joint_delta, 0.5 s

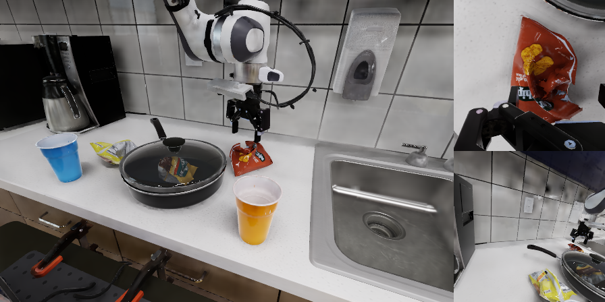R joints -14 29 -1 -111 1 139 9, 605 -162 94, 0 0 -100, 46 89 0, 87. Camera 3 -312 370, 84 29 -46, 34 -94 1

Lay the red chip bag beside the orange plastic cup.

R500510501507496503502501
